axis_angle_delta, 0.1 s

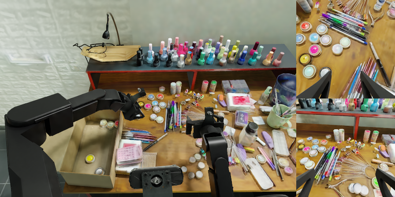R 446 -227 158, 95 1 -32, 1 -100 1, 99. L 530 19 117, 16 -61 -78, -96 -26 1, 47. Camera -42 19 855, 66 -4 -75, -9 -100 -2

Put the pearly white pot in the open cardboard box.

right position: 0.0 0.0 0.0; gripper: 9.9
left position: 2.4 -1.9 -2.3; rotation: -0.32 -0.16 -0.93 3.3; gripper: 4.8
